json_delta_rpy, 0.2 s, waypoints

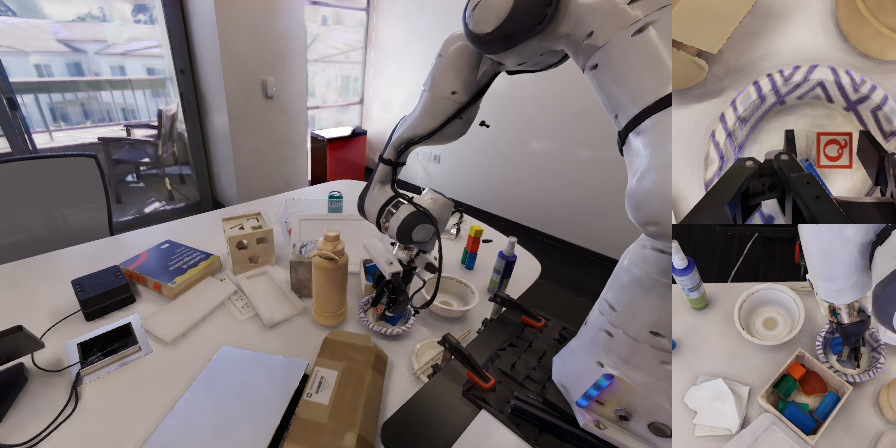R 444 2 37, 15 34 -93, 93 -36 1, 49. Camera 38 530 647, 65 -59 -48, -66 -75 2

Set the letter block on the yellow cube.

{"arm": {"position": {"x": 0.5, "y": 0.7, "z": -4.8}, "rotation": {"roll": 0.0, "pitch": 0.1, "yaw": 0.0}, "grip": 0.55}}
